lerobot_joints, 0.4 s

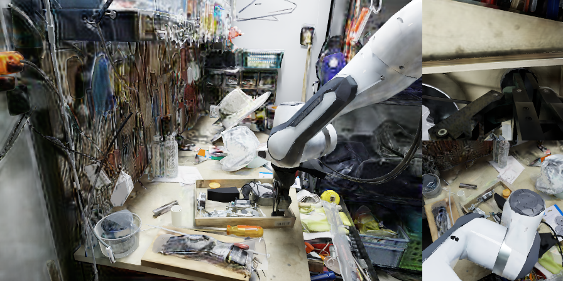R joints -20 14 -1 -128 1 144 -59, 506 -198 23, 0 0 -100, -59 81 0, 8. Camera 217 524 527, 58 -74 -34, -79 -62 1
{"j1.pos": -19.8, "j2.pos": 13.6, "j3.pos": -1.3, "j4.pos": -128.5, "j5.pos": 0.9, "j6.pos": 143.8, "j7.pos": -58.9, "grip.pos": 9}

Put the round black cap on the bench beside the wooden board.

{"j1.pos": -18.7, "j2.pos": 2.0, "j3.pos": -1.1, "j4.pos": -133.8, "j5.pos": 0.7, "j6.pos": 137.5, "j7.pos": -55.1, "grip.pos": 0}
